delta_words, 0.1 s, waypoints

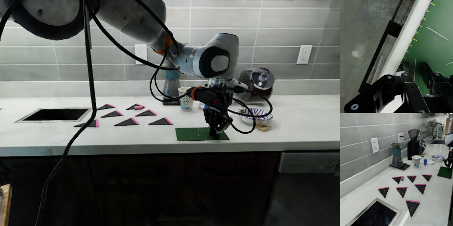R 170 335 612, -2 100 -2, -46 0 89, 22. Camera 351, 0 38 93, 100 0 0

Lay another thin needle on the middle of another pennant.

R right 4 down 8 away 2 tipaway 1 tipright 1 close 22
